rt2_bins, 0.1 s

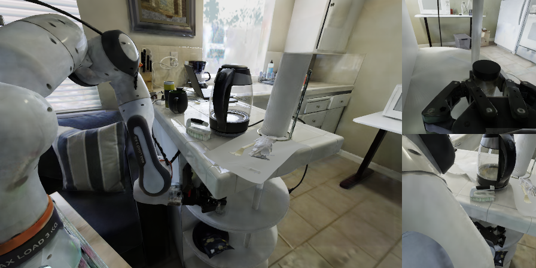R 492 -176 67, 62 -76 -17, -77 -63 0, 43. Camera 26 -379 579, 75 51 -42, 57 -82 2

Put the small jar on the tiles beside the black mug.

0 122 137 134 128 128 128 246
